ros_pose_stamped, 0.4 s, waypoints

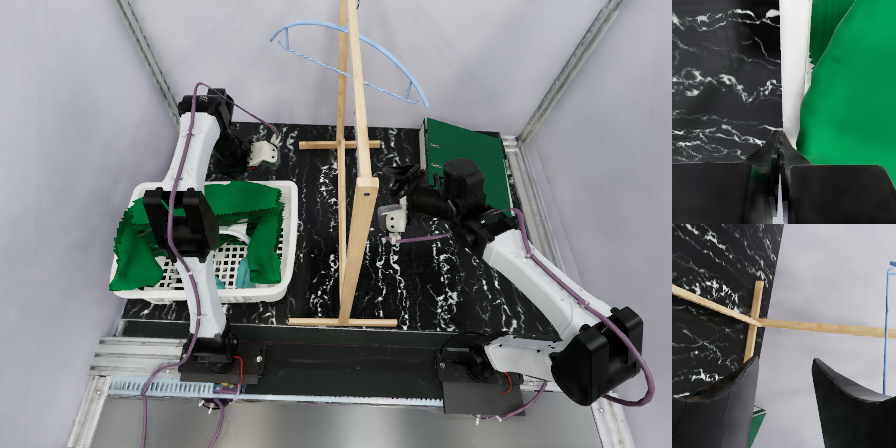R 344 -63 282, 47 82 -33, 35 17 92, 46. L 428 309 164, 9 -25 -97, -100 -6 -8, 0. Camera -135 45 918, 50 0 -87, 3 -100 2
right_pose: {position: {x: 0.3436, y: -0.0632, z: 0.2821}, orientation: {x: 0.295, y: 0.759, z: 0.574, w: 0.085}}
right_gripper: {position: 0.0459}
left_pose: {position: {x: 0.4283, y: 0.3092, z: 0.1635}, orientation: {x: 0.717, y: -0.684, z: 0.119, w: 0.057}}
left_gripper: {position: 0.0000}

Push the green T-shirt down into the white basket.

right_gripper: {position: 0.0456}
left_pose: {position: {x: 0.4232, y: 0.3122, z: 0.2104}, orientation: {x: 0.712, y: -0.684, z: 0.159, w: 0.016}}
